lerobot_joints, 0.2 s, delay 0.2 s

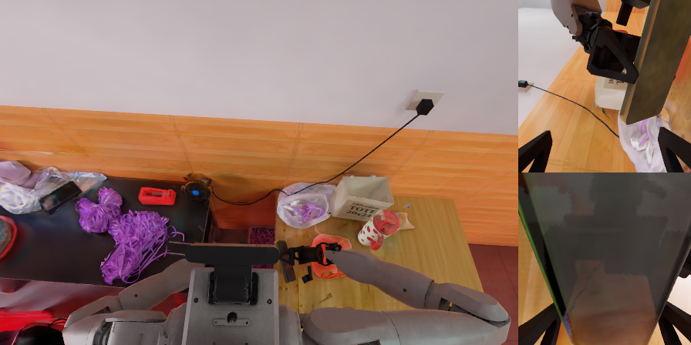R joints -38 -84 86 126 75 24 -10, 289 -172 75, 7 81 -58, -25 58 77, 79. L joints 0 47 -53 -118 -65 -23 -18, 291 -59 127, 17 -98 11, -4 -12 -99, 89. Camera 27 -42 1232, 49 -1 -87, 1 -100 2
{"right_j1.pos": -37.7, "right_j2.pos": -84.0, "right_j3.pos": 85.6, "right_j4.pos": 125.9, "right_j5.pos": 74.8, "right_j6.pos": 23.6, "right_j7.pos": -10.3, "right_grip.pos": 87, "left_j1.pos": -0.1, "left_j2.pos": 47.3, "left_j3.pos": -52.7, "left_j4.pos": -118.0, "left_j5.pos": -64.7, "left_j6.pos": -23.1, "left_j7.pos": -17.6, "left_grip.pos": 99}

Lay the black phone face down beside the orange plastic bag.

{"right_j1.pos": -36.2, "right_j2.pos": -85.0, "right_j3.pos": 85.8, "right_j4.pos": 120.2, "right_j5.pos": 68.2, "right_j6.pos": 21.9, "right_j7.pos": -27.3, "right_grip.pos": 74, "left_j1.pos": 0.4, "left_j2.pos": 43.1, "left_j3.pos": -55.3, "left_j4.pos": -117.6, "left_j5.pos": -68.4, "left_j6.pos": -21.8, "left_j7.pos": -15.1, "left_grip.pos": 100}
